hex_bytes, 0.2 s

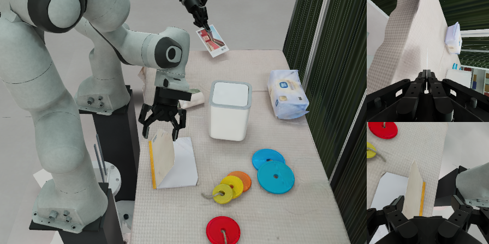R -80 860 819, -18 79 -59, -90 -37 -22, 85. L 97 899 1533, 45 51 -74, 26 -86 -44, 2. Camera 1002, -1 70 72, 100 1 0

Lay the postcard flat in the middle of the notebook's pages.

80080080080080080000A7FB8287F0800800800FE9
